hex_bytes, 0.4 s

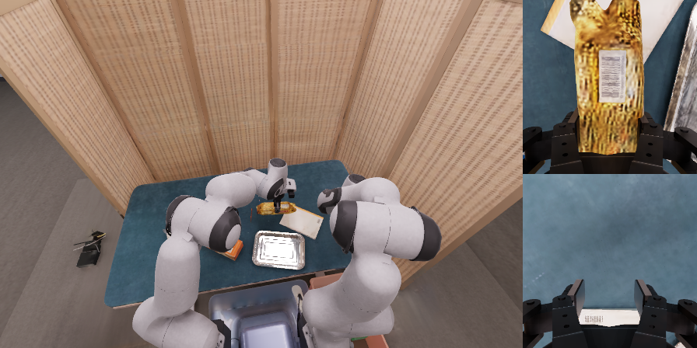R 356 1021 571, -1 100 -1, -45 -1 -89, 45. L 52 1016 661, 0 100 -2, 4 -2 -100, 42. Camera 1131, -2 75 66, 100 3 0

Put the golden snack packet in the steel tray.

80080080080080080077C855D0299E7FF7EF94780B
